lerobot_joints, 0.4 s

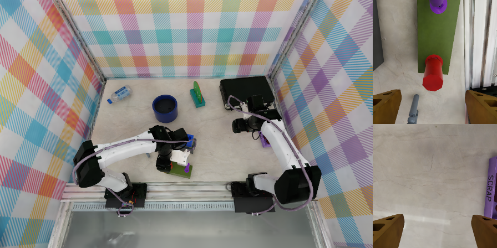R joints 8 70 60 -58 0 0, 268 -271 169, 37 4 -93, 13 -99 1, 69. L joints -62 83 64 -71 0 38, 114 97 129, -1 0 -100, -99 17 1, 67. Camera -172 1 967, 50 1 -87, -1 -100 -1
{"right_j1.pos": 7.7, "right_j2.pos": 69.5, "right_j3.pos": 59.6, "right_j4.pos": -58.1, "right_j5.pos": 0.3, "right_j6.pos": 0.0, "right_grip.pos": 74, "left_j1.pos": -61.9, "left_j2.pos": 82.7, "left_j3.pos": 64.2, "left_j4.pos": -71.5, "left_j5.pos": -0.5, "left_j6.pos": 37.7, "left_grip.pos": 72}

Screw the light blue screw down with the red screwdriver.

{"right_j1.pos": 7.7, "right_j2.pos": 69.5, "right_j3.pos": 59.6, "right_j4.pos": -58.1, "right_j5.pos": 0.3, "right_j6.pos": 0.0, "right_grip.pos": 75, "left_j1.pos": -61.4, "left_j2.pos": 84.1, "left_j3.pos": 61.2, "left_j4.pos": -67.7, "left_j5.pos": 0.3, "left_j6.pos": 38.2, "left_grip.pos": 73}
